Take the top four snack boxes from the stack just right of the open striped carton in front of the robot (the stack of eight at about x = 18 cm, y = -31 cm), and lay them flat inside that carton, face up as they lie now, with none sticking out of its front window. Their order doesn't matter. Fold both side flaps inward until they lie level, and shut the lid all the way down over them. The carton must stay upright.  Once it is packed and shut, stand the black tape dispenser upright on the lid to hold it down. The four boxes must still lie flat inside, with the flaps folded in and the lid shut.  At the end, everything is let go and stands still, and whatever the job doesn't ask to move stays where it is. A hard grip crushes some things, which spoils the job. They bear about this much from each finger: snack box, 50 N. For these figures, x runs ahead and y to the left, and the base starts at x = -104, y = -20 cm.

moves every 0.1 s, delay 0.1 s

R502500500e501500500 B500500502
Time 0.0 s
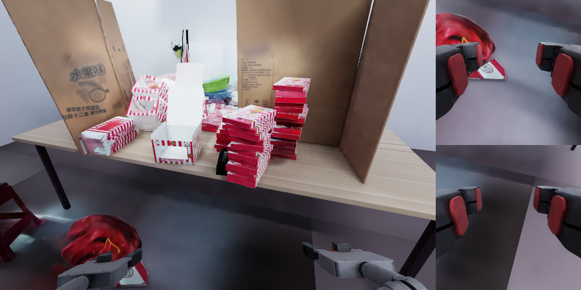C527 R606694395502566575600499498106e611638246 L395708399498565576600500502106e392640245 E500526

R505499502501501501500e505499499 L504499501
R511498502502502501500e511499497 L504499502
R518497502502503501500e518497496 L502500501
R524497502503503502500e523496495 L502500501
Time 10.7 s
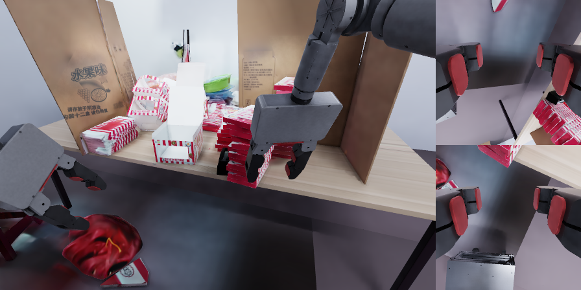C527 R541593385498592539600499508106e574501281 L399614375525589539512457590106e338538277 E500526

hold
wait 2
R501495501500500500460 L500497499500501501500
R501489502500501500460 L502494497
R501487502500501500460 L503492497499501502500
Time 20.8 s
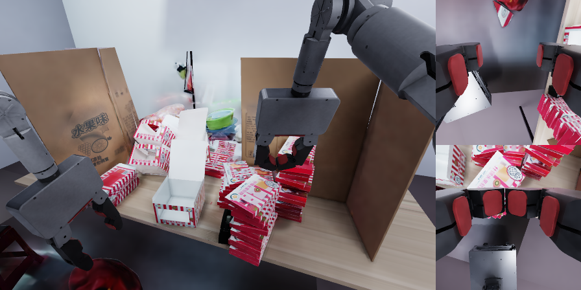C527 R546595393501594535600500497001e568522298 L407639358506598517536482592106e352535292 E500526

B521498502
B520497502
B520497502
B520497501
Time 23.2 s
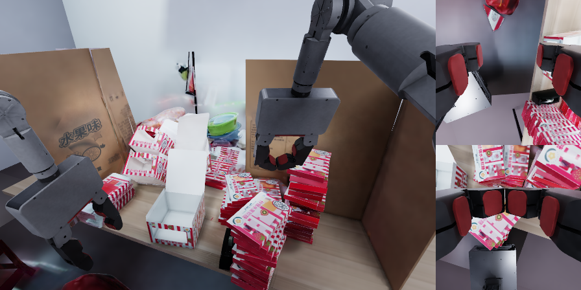C526 R546595395501594535600500496001e568522300 L407640360506598517536482591106e351535295 E500526

B521498501
B521497502
B521497502
B521497502
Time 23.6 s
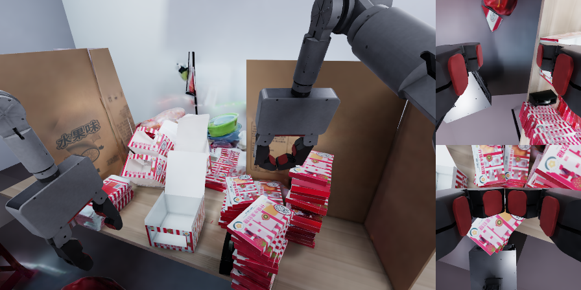C527 R547596394501594535600500497001e570522299 L408640359506598517536482592106e354536293 E500526

B520498502
B520498501
B520498501
B520498501
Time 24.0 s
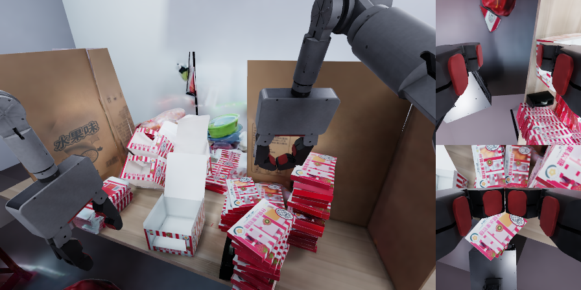C526 R548595393501594535600500497001e571521299 L409639357506598517535482592106e355535291 E500526

B521497502
B521497502
B521497502
B521498502
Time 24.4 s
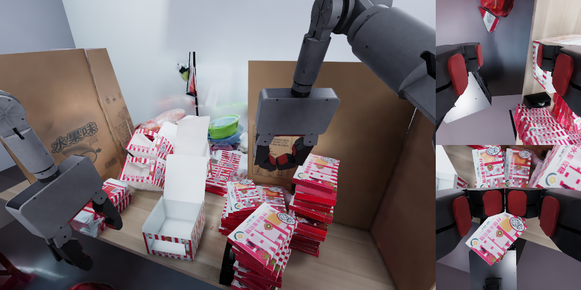C526 R547593397501594535600500497001e570520302 L408637361506598517536482592106e353533296 E500526

B521498501
B520498501
B520498501
B520498502
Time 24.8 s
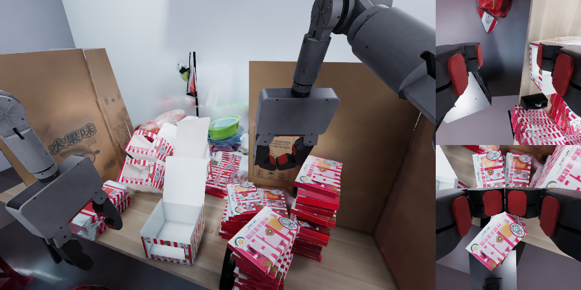C527 R547594395501594535600500498001e570520300 L408638358506598517535482592106e354534292 E500526

B521497502
B521497502
B521497502
B521497501
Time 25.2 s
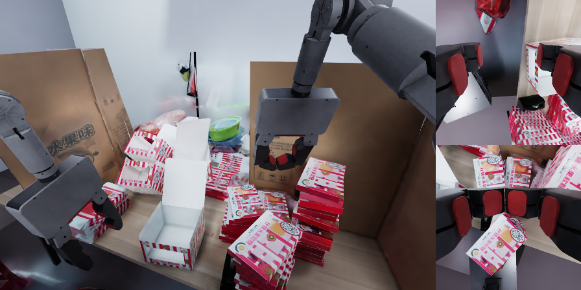C527 R547594396501594535600500497001e570520301 L408638360506598517536482592106e354534294 E500526

B520498501
B520498502
B520498502
B520498502
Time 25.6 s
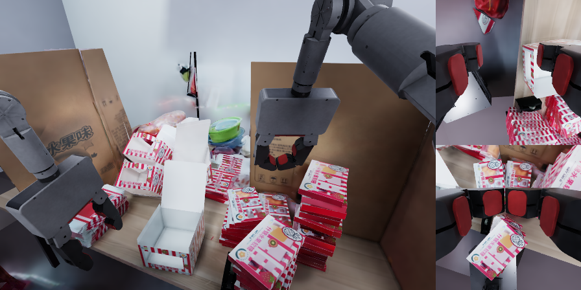C527 R545596397501594535600500496001e567522302 L406640362506598517536482592106e351535296 E500526

B521498501
B521497501
B521497501
B521497502
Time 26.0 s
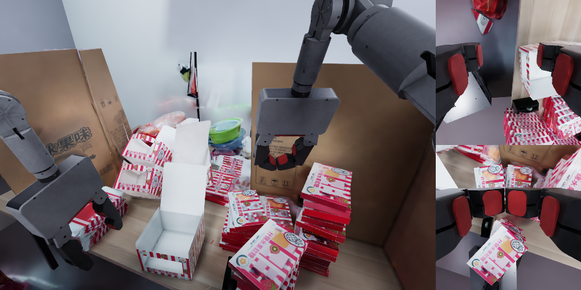C526 R549592395501594535600500497001e573518300 L411636358506598517535482592106e356531292 E500526

B521498502
B520498502
B520498501
B520498501
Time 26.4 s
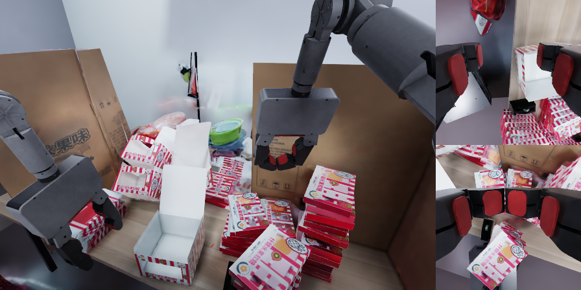C526 R548596393501594535600500495001e569522298 L408640360506598516537482591106e352535295 E500526

B520498501
B521498501
B521498502
B521497502
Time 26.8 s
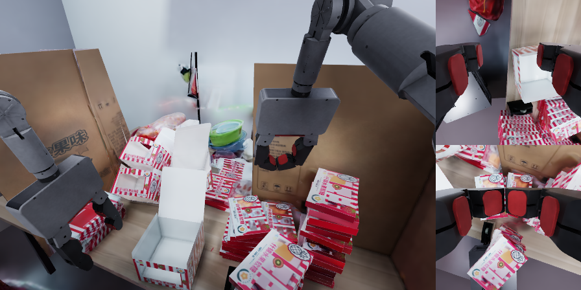C527 R547596394501594535600500497001e570522299 L408640358506598517535482592106e354535292 E500526

B521497502
B520497502
B520498502
B520498501
